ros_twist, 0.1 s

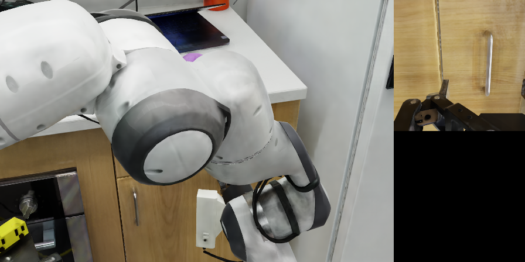R 624 278 74, 24 97 1, 1 -1 100, 88. Camera 162 -443 735, 40 72 -56, 87 -48 0

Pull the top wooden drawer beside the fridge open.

twist: {linear: {x: -0.017, y: -0.074, z: 0.002}, angular: {x: 0.01, y: 0.03, z: 0.02}}
gripper: {position: 0.089}
